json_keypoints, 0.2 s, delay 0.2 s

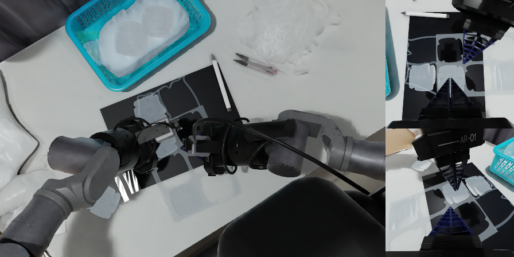R 281 0 13, 42 66 -62, 84 -54 0, 0. L 328 42 16, -9 -49 -87, -98 18 0, 5. Camera 213 23 1243, 8 -5 -100, -55 -83 0
{"right": {"points": [231.4, -79.0, 88.3, 273.0, 5.6, 13.4, 289.9, -5.1, 13.4]}, "left": {"points": [339.0, 100.8, 120.6, 316.1, 44.3, 16.5, 340.7, 39.9, 16.5]}}

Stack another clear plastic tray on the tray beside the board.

{"right": {"points": [231.2, -78.9, 88.4, 272.7, 5.6, 13.4, 289.6, -5.1, 13.4]}, "left": {"points": [338.2, 100.4, 134.9, 317.8, 43.5, 30.7, 337.5, 39.9, 30.7]}}
